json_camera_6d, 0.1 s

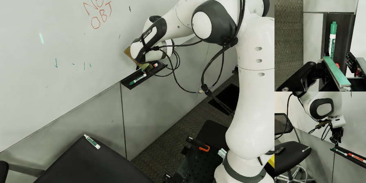R 17 -113 1236, -19 53 83, -69 -67 27, 31. Camera 894, 0 -71 -70
{"arm": {"position": [0.017, -0.113, 1.236], "rotation": [-0.700, 0.520, -0.490, -0.690, -0.671, 0.273], "gripper": 0.031}}

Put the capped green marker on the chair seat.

{"arm": {"position": [0.002, -0.116, 1.263], "rotation": [-0.728, 0.480, -0.489, -0.654, -0.699, 0.288], "gripper": 0.031}}
